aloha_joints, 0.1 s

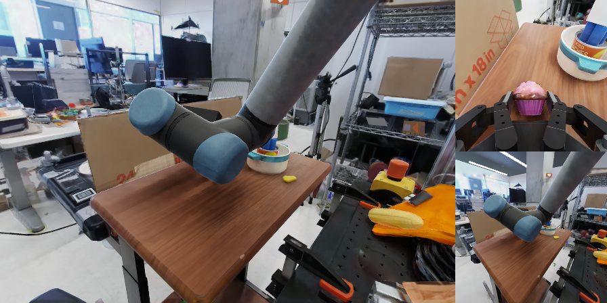R joints -173 -42 102 -164 -141 73, 646 20 27, 24 -75 -61, -95 -31 0, 48. Camera 256 416 282, 60 -70 -38, -74 -67 7
[-3.022, -0.731, 1.786, -2.863, -2.456, 1.266, 0.56]

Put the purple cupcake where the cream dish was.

[-3.022, -0.727, 1.785, -2.866, -2.456, 1.266, 0.84]
